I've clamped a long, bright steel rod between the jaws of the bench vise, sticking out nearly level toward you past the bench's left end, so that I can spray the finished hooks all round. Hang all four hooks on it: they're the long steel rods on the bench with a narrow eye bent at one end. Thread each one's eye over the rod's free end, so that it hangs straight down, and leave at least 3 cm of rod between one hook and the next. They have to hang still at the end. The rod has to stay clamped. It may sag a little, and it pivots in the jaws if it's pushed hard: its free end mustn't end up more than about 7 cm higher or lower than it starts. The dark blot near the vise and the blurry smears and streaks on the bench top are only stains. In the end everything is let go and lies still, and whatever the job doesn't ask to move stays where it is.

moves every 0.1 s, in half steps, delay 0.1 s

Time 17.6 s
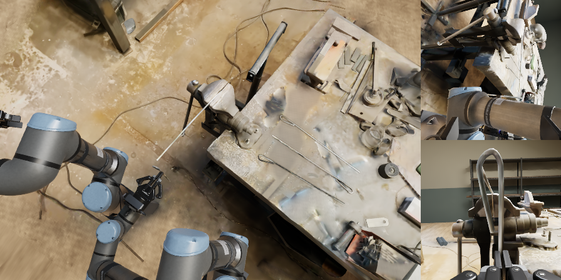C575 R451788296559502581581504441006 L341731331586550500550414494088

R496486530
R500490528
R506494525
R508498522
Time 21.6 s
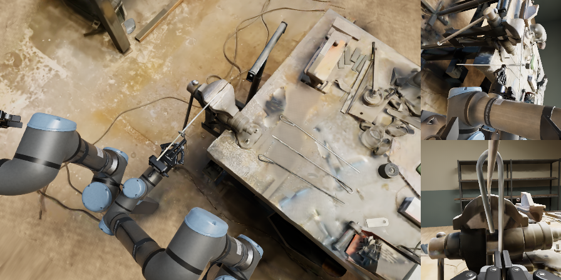C575 R475790331565501576576504435006 L341731331586550500550414494088

R509502517
R509504515
R509504515500502500495
R507504513
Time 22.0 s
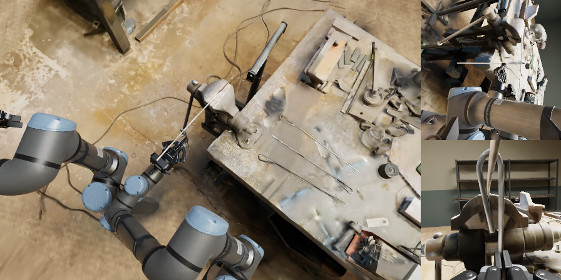C575 R477791333566501575575504434006 L341731331586550500550414494088

R507504513
R506504512500502500495
R506504512
R503502510
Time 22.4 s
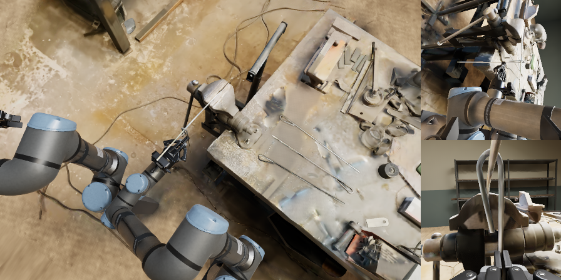C575 R478791335567501574574503433006 L341731331586550500550414494088

R503502510
R502502507
R502504507500502500495
R502504507
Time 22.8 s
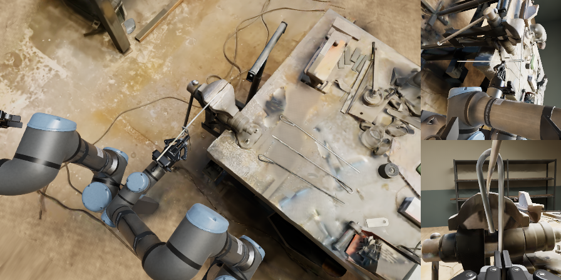C575 R479792336567501574574503433006 L341731331586550500550414494088

R502504507
R502504507
R501504506
R501502506
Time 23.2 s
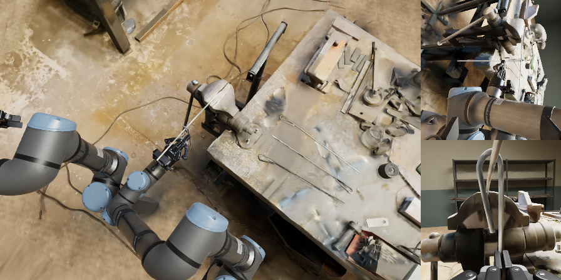C575 R479792336568501573573503432006 L341731331586550500550414494088

R501502506
R502502507
R502504507502502501495
R502504507
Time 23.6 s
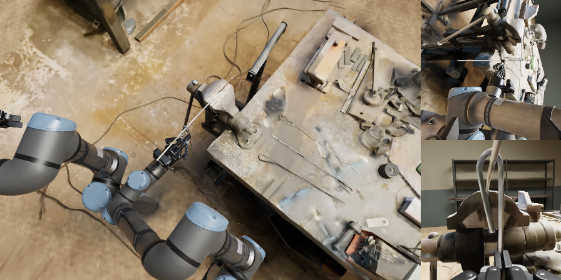C575 R480793337568501573573503432006 L341731331586550500550414494088

R501502506
hold
hold
hold
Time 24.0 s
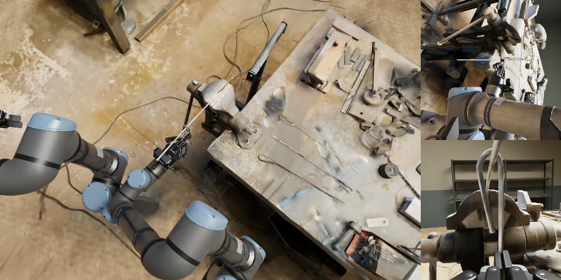C575 R480793338569501573573504431006 L341731331586550500550414494088

hold
hold
hold
R498500499500500500532
R498500499500500500532
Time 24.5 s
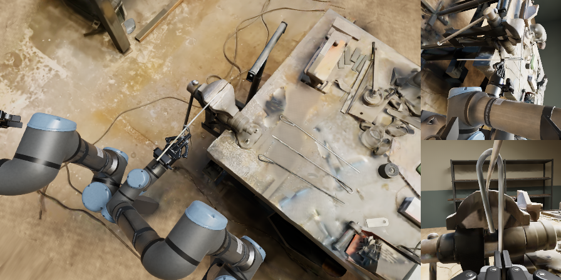C575 R480793338569501573573504431006 L341731331586550500550414494088

R498500499498500499532
R500500500498500499532
R500500500500500500522
R500500500500500500508
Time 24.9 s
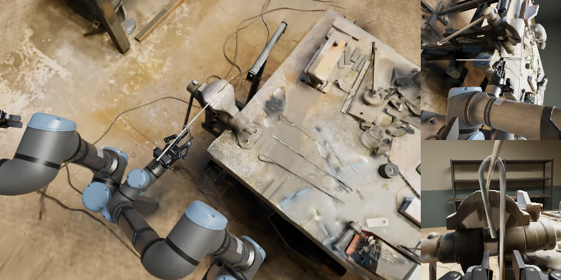C575 R480793338569501573573504431033 L341731331586550500550414494088

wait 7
R498504496
R495508491
R493510487
R491512485
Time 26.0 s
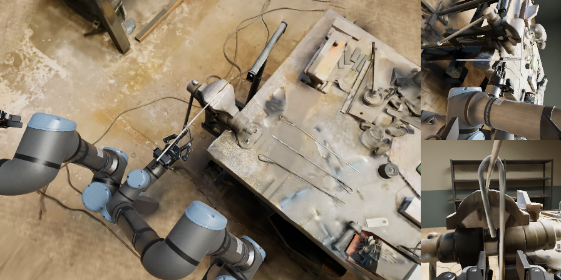C575 R480793337569501573573504431037 L341731331586550500550414494088

R491514485
R492514488
R493512489
R495510491
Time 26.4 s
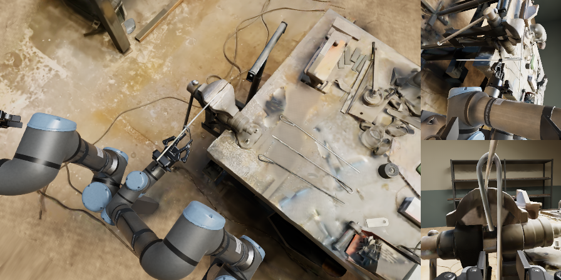C575 R479795336569501573573504431037 L341731331586550500550414494088

R495510491
R495508491
R495508491
R495508493
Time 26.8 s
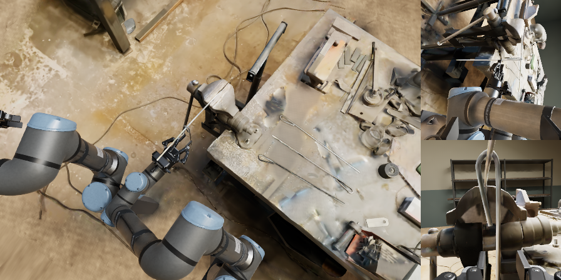C575 R478796334569501573573504431037 L341731331586550500550414494088

R495508493
R495508493
R497508495
R497506495
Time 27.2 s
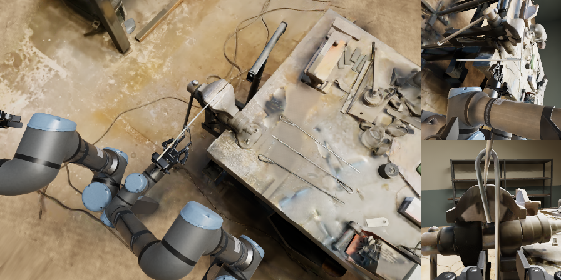C575 R477796334569501573573504431037 L341731331586550500550414494088

R497506495
R497506495
R495506493
R495506493
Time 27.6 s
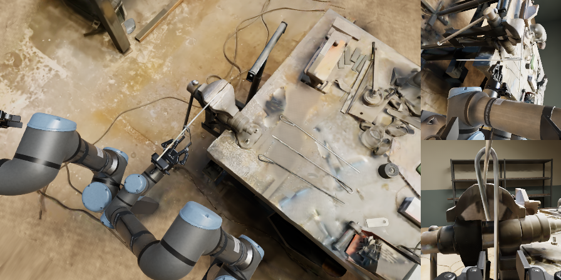C575 R477797333569501573573504431037 L341731331586550500550414494088

R495508493
R497506495
R498506496
R498504499
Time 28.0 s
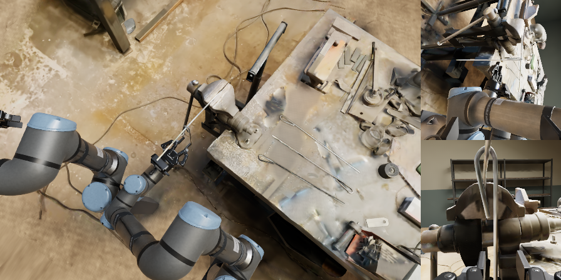C575 R477798332569501573573504431037 L341731331586550500550414494088

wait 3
R507504491503502502500
R529510470510510510500
R560516435521522522500
R591524399535534533500
R616528367547544540500
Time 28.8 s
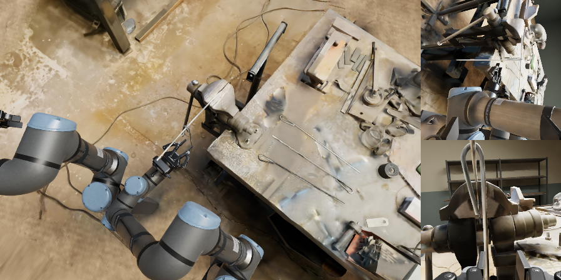C575 R480799329572501570570509429037 L341731331586550500550414494088

R629532345556550545500
R628532336559552542500
R615530346555548536500
R590522377544538528500
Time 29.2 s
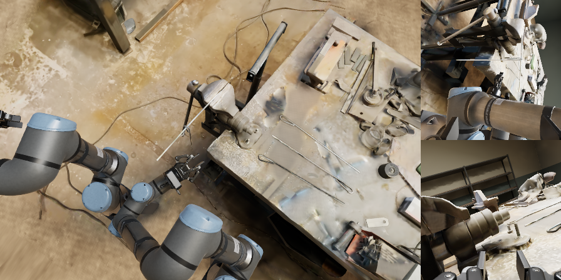C575 R494803311584501555551536422037 L341731331586550500550414494088

R559514417531526519500
R534508451518516512500
R517504475511508506500
R509500489505504504500
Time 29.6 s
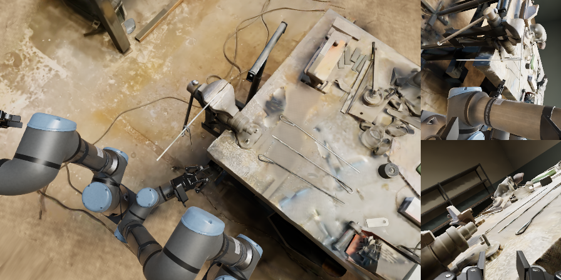C575 R503805300590502544537552423037 L341731331586550500550414494088

R504500495
hold
hold
R510498503506504505500
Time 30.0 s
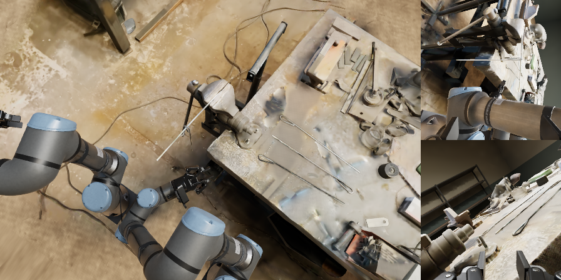C575 R503806299590502543535553423037 L341731331586550500550414494088

R540498511519516518500
R583498521543534536500
R634498530570556556500
R683494536600578570500
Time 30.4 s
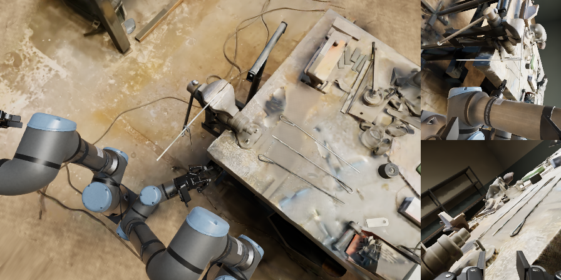C575 R508805300593506537526561426037 L341731331586550500550414494088

R723486538627596578500
R753474536647610579500
R701476527618590558500
R711466520624596550500
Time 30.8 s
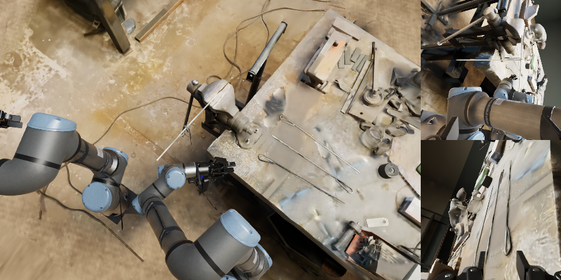C575 R533804304596525509480590462037 L341731331586550500550414494088

R713456512623596542500
R718448505625600536500
R706444498616592528500
R665452496590574518500
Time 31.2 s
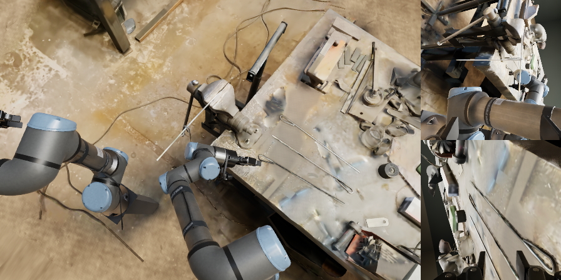C575 R558800306589545489458588523037 L341731331586550500550414494088

R612464495561550510500
R567478497536530506500
R534488499519516502500
R516494500509508502500
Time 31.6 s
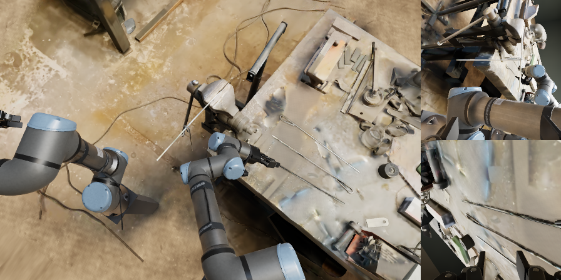C575 R574795305582554483464573558037 L341731331586550500550414494088

R507496501
R504498501
hold
hold
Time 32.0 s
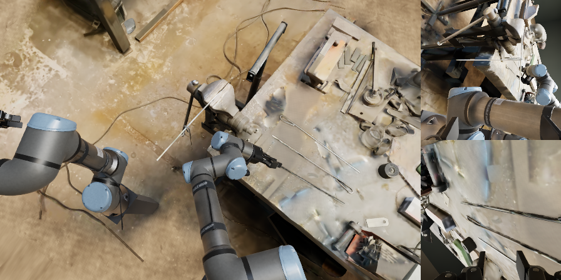C575 R575795305581555482465571561037 L341731331586550500550414494088

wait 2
R501504506503504502500
R506516518513520510500
R514534540528542520500
R526556570545570533500
R542576605562596544500
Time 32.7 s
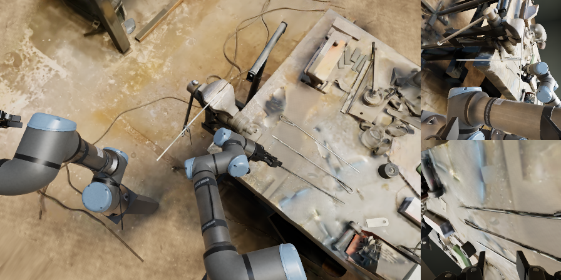C575 R576796307578560479467566567037 L341731331586550500550414494088

R560590640576618553500
R583596671586634559500
R610594695591642560500
R637584704589642561500
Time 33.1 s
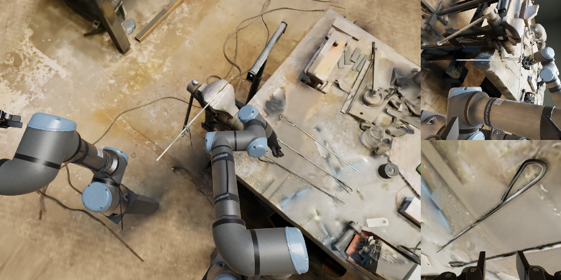C575 R582806322551581471493538592037 L341731331586550500550414494088

R613560659568608546500
R628548651562600544500
R632534633556590539500
R631526618550580537500
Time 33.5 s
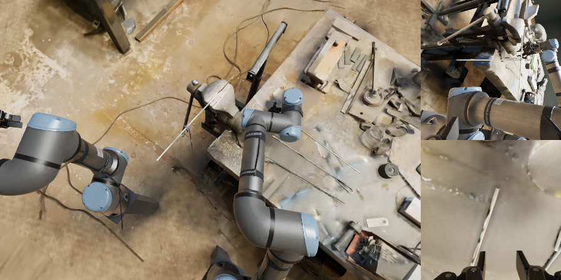C575 R597814344518597482537510592037 L341731331586550500550414494088

R611518591540564530500
R578512560528544520500
R547508535516526512500
R525506517508514506500
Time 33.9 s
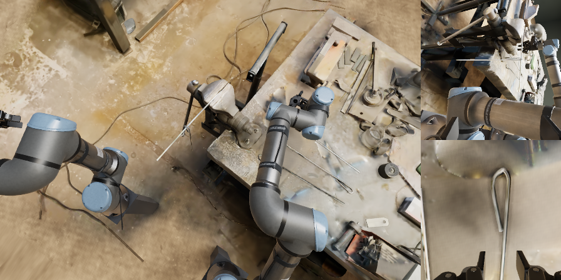C575 R610817355502600497561501579037 L341731331586550500550414494088

R511504509505506504500
R505504504
hold
hold
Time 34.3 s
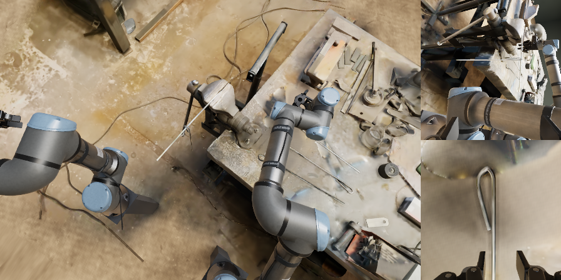C575 R613817357500600500564500577037 L341731331586550500550414494088

hold
hold
hold
hold
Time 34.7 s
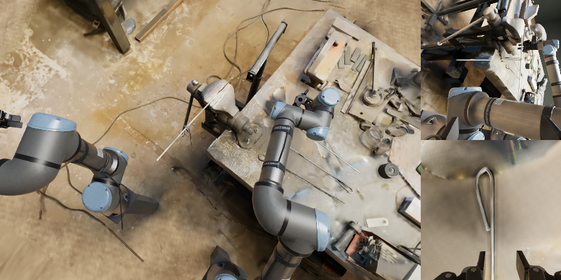C575 R613817357500600501564500577037 L341731331586550500550414494088

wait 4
R501504496
R503510490
R503512487
R506514487
R506514487
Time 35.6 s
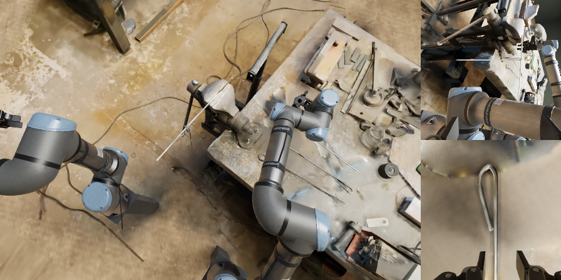C575 R613819356500600500564500577037 L341731331586550500550414494088

R506514489
R505514491500498500500
R503514492
R504512495
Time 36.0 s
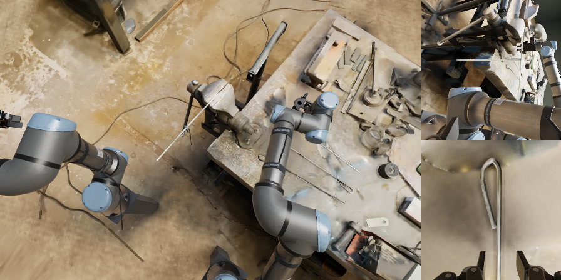C575 R613821355500600500564500577037 L341731331586550500550414494088

R502512497
R504512498
R503512500
R503514500
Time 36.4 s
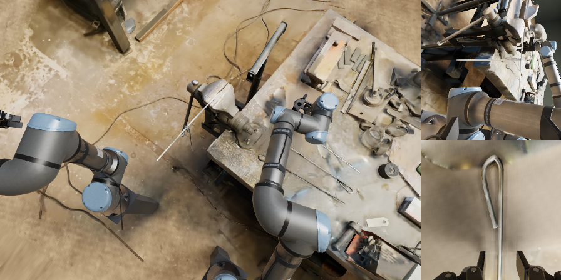C575 R613822354500600500563500577037 L341731331586550500550414494088

R501512498
R501510498
R501510498
R503510500
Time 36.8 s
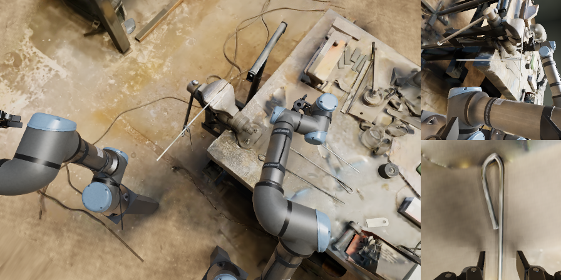C575 R613824354500600500563500577037 L341731331586550500550414494088

R503510500
R503510500
R503510500
R503510500
